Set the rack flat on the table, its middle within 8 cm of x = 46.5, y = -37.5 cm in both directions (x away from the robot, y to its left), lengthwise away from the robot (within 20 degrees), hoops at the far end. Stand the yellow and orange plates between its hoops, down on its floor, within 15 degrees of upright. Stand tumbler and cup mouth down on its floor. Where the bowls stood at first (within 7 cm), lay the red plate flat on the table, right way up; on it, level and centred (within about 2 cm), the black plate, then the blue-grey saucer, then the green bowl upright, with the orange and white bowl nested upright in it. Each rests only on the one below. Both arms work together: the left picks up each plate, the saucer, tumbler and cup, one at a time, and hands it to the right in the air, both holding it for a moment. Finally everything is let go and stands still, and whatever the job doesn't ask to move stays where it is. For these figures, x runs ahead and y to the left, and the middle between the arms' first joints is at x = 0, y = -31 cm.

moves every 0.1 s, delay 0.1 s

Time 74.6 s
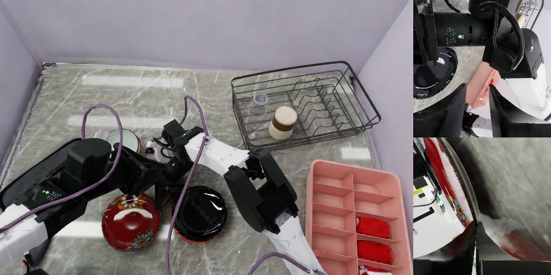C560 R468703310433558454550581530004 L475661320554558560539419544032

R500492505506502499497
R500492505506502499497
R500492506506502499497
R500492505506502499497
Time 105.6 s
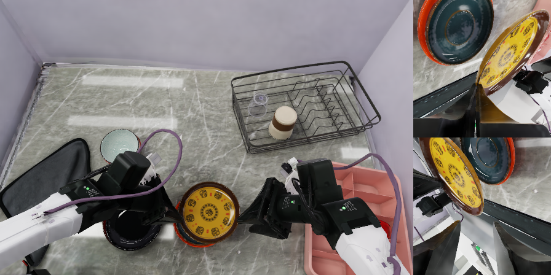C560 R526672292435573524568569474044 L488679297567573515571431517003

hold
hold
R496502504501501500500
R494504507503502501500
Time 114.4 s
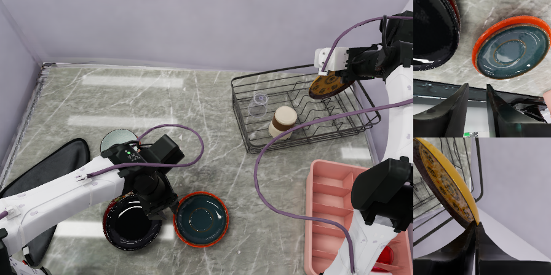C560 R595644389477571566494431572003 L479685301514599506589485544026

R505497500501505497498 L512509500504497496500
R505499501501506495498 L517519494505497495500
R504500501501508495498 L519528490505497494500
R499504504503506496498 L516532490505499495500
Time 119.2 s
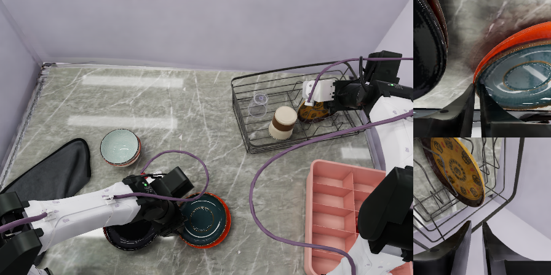C560 R595661378485575564496434575016 L484703294517598509588481543009

R504482502503498500500
R502488502
R502490501
R502490502
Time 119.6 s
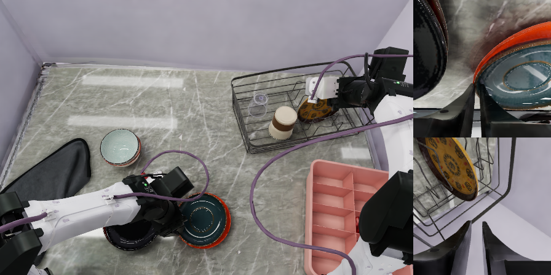C560 R595658378486574565496434575016 L484703294517598509588481543009

R503489502
R502491503
R501495502
hold
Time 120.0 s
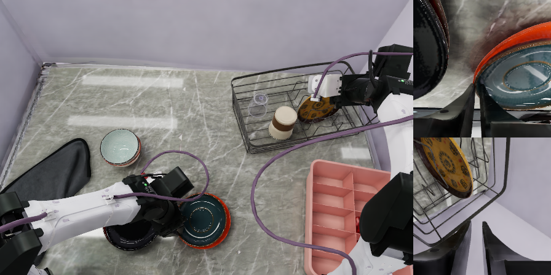C560 R596655379485573567495432573016 L484703294516598509588482543009

R499502500
R500502500
R500502500
hold
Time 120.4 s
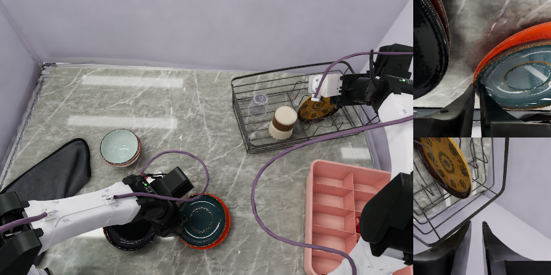C560 R596655378484573567495432573016 L484703294516598509588482543009

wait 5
R493503494497506507528 L501497501501500498492
R485505487494511514528 L501494500
R471508475490517523520 L508488505506500490492
R458509463486522531500 L515481510510500482492
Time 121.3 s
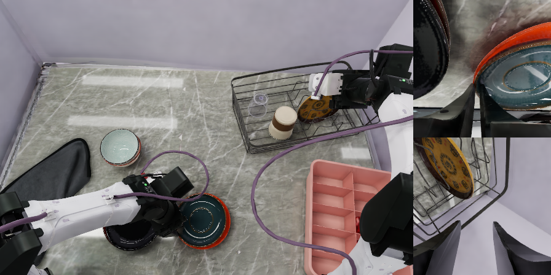C560 R596656377484573566502433574043 L484703294516598509588482543009

R442509453483524535500 L515476510514500475492
R434508449481525538500 L517470510517501470492
R433509447478527538500 L516464511518501468493
R434513446476528538500 L515458513518500468493
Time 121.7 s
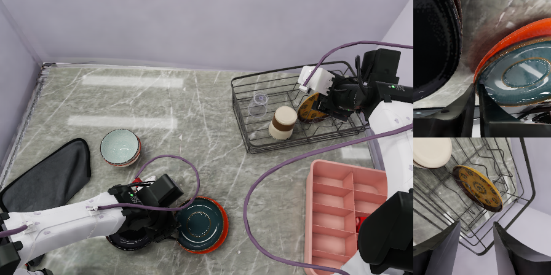C560 R581656367475574562535447577044 L482702291527596512586471541008

R435514446473529536500 L504454512513497476494
R435516445471529535500 L491454508508493485500
R435513445470529534500 L481447515506487490500
R436513445469530533500 L473444520505482492500
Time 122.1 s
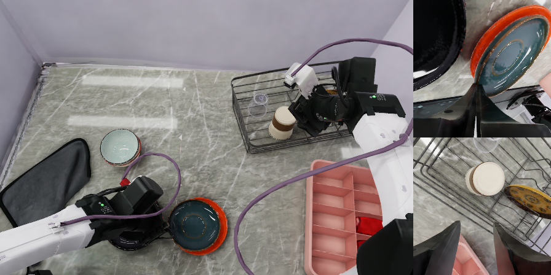C560 R559658352463576553568483571044 L478693291539590520579456543004

R436512445468530531500 L472443527506479492498
R436511447467531530500 L475441533508479491498
R436511448466531528500 L484446534511482489498
R437511448465532526500 L491452533513486489498
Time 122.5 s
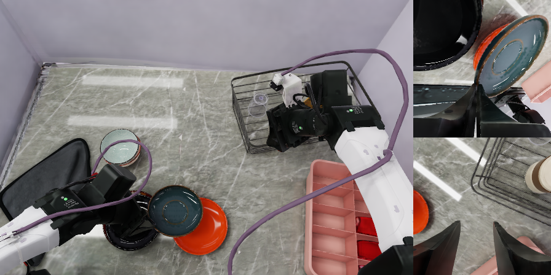C560 R540660338454577544584521551044 L467681296535589527569455557004

R437510450464532524500 L499463526512491490498
R437508451464532522500 L505470522511494491498
R438507454464533520500 L508473520511496491498
R438507456464533519500 L509473520512496491498
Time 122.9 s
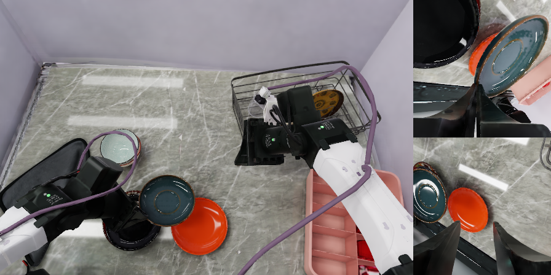C560 R523662326448579533585547521044 L465679298535589529566455560004

R443508459466530515500 L510473520512497491498
R448508463470527512500 L510473521512496490498
R462509470478517507500 L510474520512497491498
R474510475486509503500 L509479518510498492498
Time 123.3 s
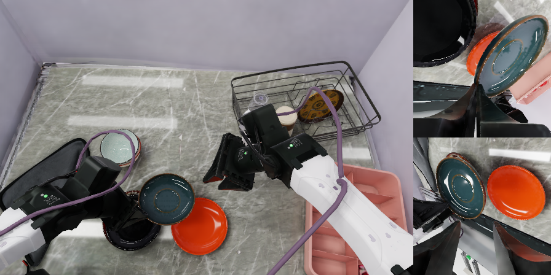C560 R503664311443579520578561483044 L465676299537587533564451559004

R487508486493505501500 L508486514508499494498
R493508493496504500500 L506492510505500496498
R497507497498503500500 L505496506503500498498
R499507498 L503499503
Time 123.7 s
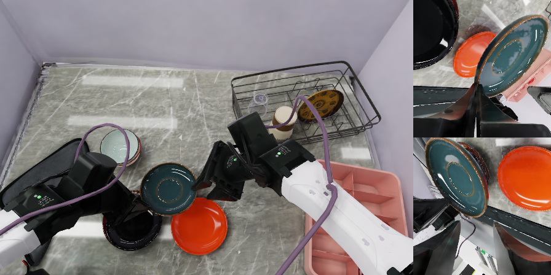C560 R500664309442580517576561477044 L467672302540583538561445557004

R499508497 L502500501
R499508497
R499506497 L500502499
R499502500 L500502499
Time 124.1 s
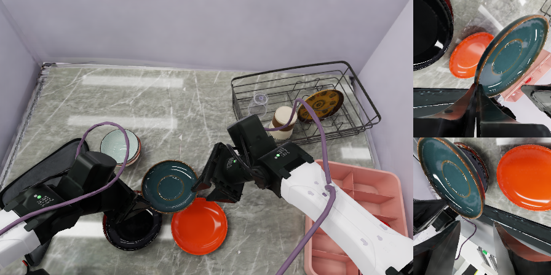C560 R500666308442580517576560475044 L467672303541582539560443557004

L500502499
L500502499
L500502499
L500502499
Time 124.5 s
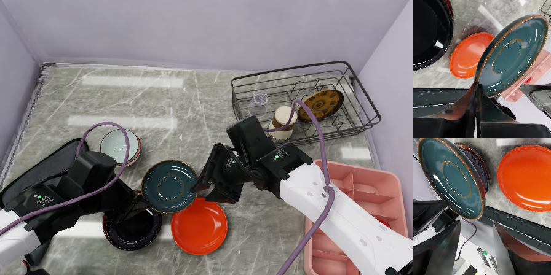C560 R500666308442580518576561475044 L467672303541582539560443557004

L500502499
L500502499
R496503501501501501500
R492505503502501501500
R488510503
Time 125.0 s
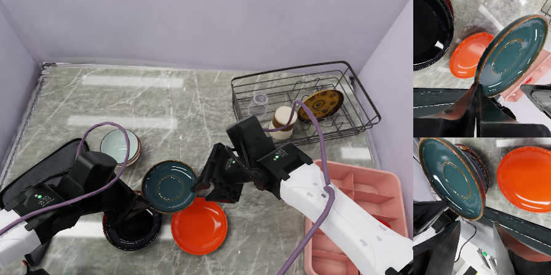C560 R500667308442580518576560475044 L467672303541582539560443557004

R485512504
R488516502500500500500
R491519500498500499500
R495517500497500498500
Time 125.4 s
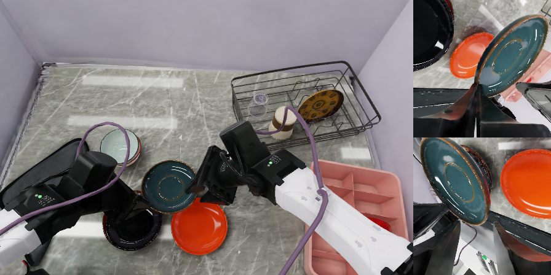C560 R496669308441578520575562477044 L467672303541582539560443557004

R497513501497500498500
R498508502
R498507502
R498507502
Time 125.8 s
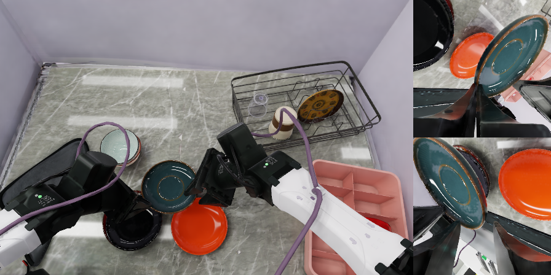C560 R496670308442579519575561476044 L467672303541582539560443557004

R498507502
R498506502
R498502502
R498498502
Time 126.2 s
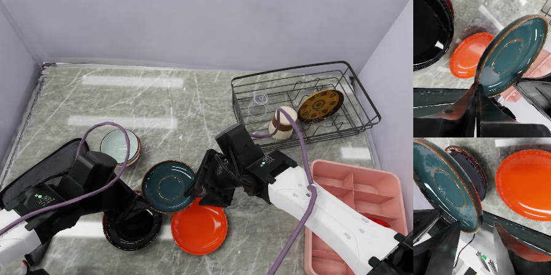C560 R496673308443580517576559475044 L467672303541582539560443557004

R498497502
R498497501
R498496501
R499497501
R499497501
R499497502
R500498501
R500498501
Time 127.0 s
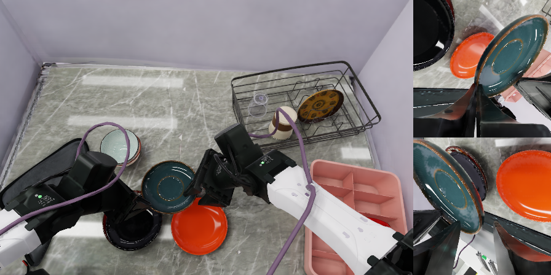C560 R495672308443580518576560475044 L467672303541583539560444557004

hold
hold
R501500500500500500460
R501500500500500500460
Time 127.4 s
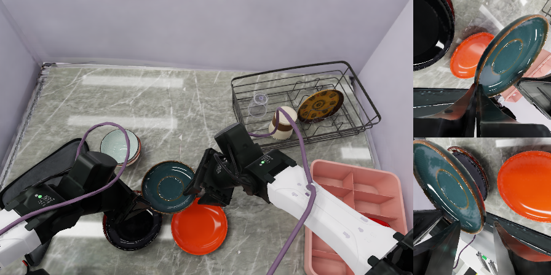C560 R495672308443580518576560475031 L467672303541583539560444557004

R501500500500500500469
R497497499
R497498499
R498498499
R498498499
R498498499
R498498499
R498498499
R498498499
R498498499
R498498499
R498498499
R498498499
R498498499
R498498499
R498498499
R498498499
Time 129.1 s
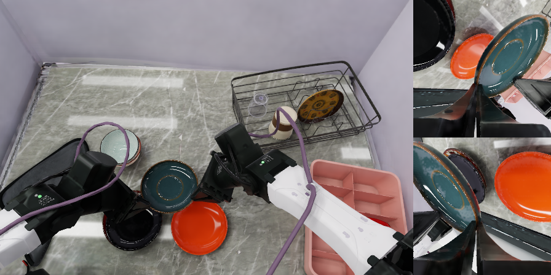C560 R496673308444581518577559474005 L467672303540583539560444557004

R498498499
R498498500
R498498500 L501500500500500499522
R498498500 L501499500500500499522
R499498499 L501500500500500499519
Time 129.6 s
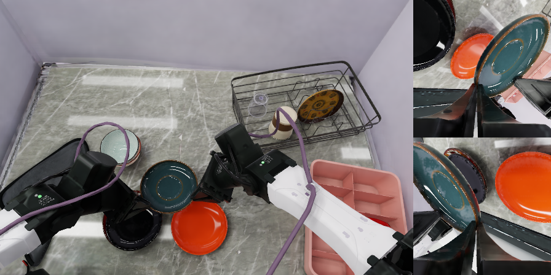C560 R494671308441578517575562476004 L468672303542582539559443557023

R504503500500501497497 L498502500
R507505501500502495497 L496503499
R507505500500502495497 L496503499
R507505500500502496497 L496503499
R507505500500502496497 L497503499
R506504500500502496497 L497503499
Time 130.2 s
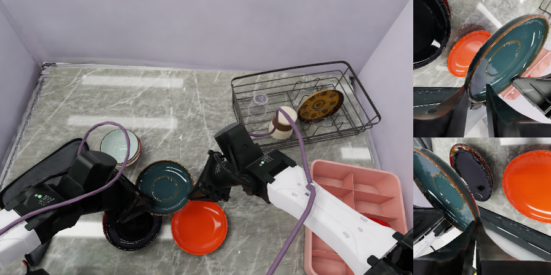C560 R494671308440578517574563476004 L468671303543582539559442556024

R505504500499502497497 L493501494498500503500
R504502500 L489499489497500504500
R497506497500492498497 L487493486497500504500
R489508495501484498497 L486486484497500503500
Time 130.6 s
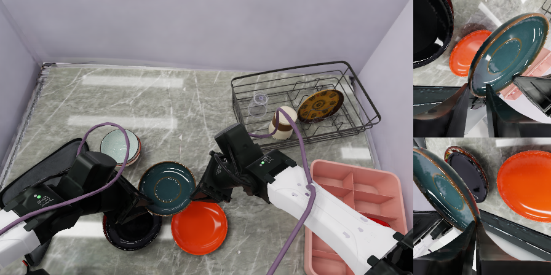C560 R496672308443580517576560475004 L467671301541583537560444557024

R476516492501471498497 L489481490500500501500
R464523491500460499497 L492479496502500500500
R454530490498453501497 L494487498
R452533487496449502497 L495493499
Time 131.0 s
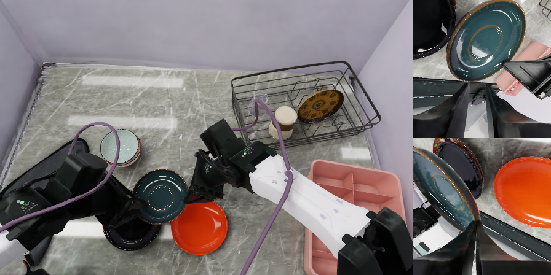C560 R488679308444583502583556499004 L465666300542582539559442557024

R453532487495452504497 L495498499
R455530487493456505497 L496498499
R462524491494468506497 L496497500
R467519496495479505497 L496497500
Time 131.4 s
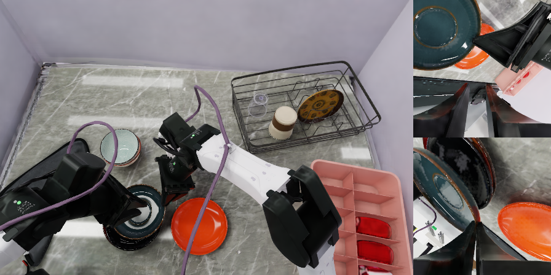C560 R474688309448583481577556530004 L465666299542582539559443557024

R482510495494488504497 L497497500
R491503494494494503497 L498498500
R497500492493496503497 L500500499
R499500491493497502497
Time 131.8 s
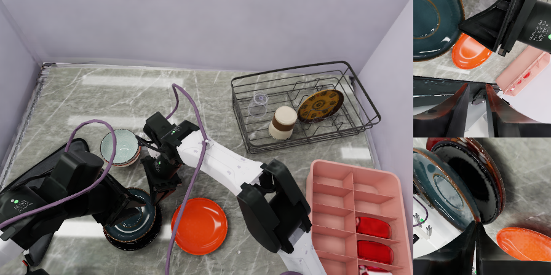C560 R468692310449582475572557539004 L464665300541582539560443557024

R498500492493498502497
R498500493493498502497
R498500494494498502497
R498501496495499502497
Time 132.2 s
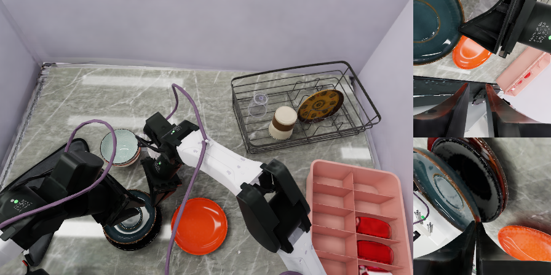C560 R468691309448581472571559539004 L464665300541583539560444557024

R499501497497500501497
hold
hold
hold
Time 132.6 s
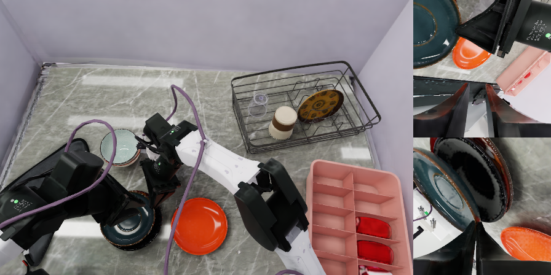C560 R467691308447579469570561538004 L464665300541583539560444557024

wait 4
R498506505503501501497
R496511508506502503497
R498517506505502502497
R503521501503502500497
R505516500502502499497
